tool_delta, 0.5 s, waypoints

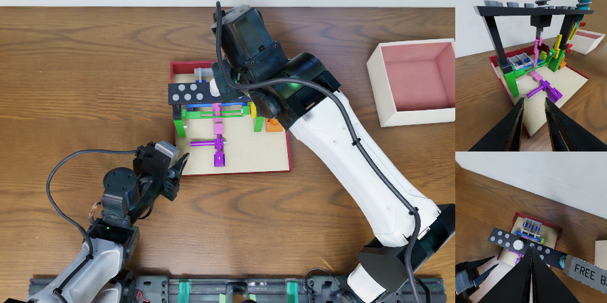R 16 591 365, -21 75 63, 93 -5 37, 0. L -102 785 262, 51 35 78, 84 -3 -54, 31. Camera 900, 0 95 32, 100 0 0

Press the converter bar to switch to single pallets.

R507562456506515502500 L501500500499500500501
